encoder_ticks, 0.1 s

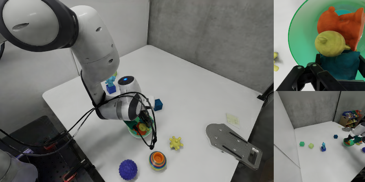R joints -4 43 -12 -124 -41 182 39, 572 -124 65, 25 -17 -96, 16 98 -13, 65. Camera 195 -399 750, 53 49 -69, 69 -72 2
2004,2534,1909,641,1577,4121,2496,65

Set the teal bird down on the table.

2006,2530,1907,636,1577,4122,2496,25
